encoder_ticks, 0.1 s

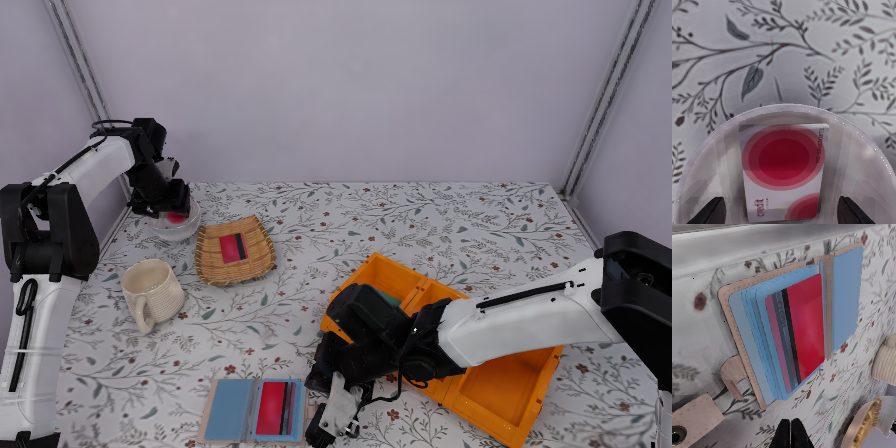R joints 65 111 63 1 -11 -100, 179 54 51, 13 68 -73, 14 71 69, 0. L joints 0 148 140 -62 -1 -2, 576 402 67, 35 1 -94, 3 -100 0, 65. Camera -165 -3 668, 76 3 -65, 3 -100 -2
2784,3316,2766,2057,1925,911,0,2048,3732,3638,1343,2040,2027,65

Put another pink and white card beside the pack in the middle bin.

2784,3316,2766,2057,1925,911,0,2045,3677,3629,1297,2045,2022,65
